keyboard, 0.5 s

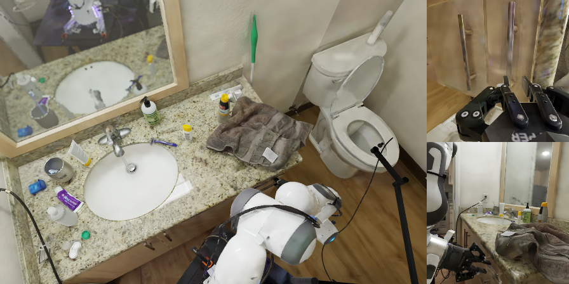R 298 1210 405, -40 48 78, -21 -88 42, 30. Camera 1151, 0 89 45, 100 0 0

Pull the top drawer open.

> a11 f15 w21
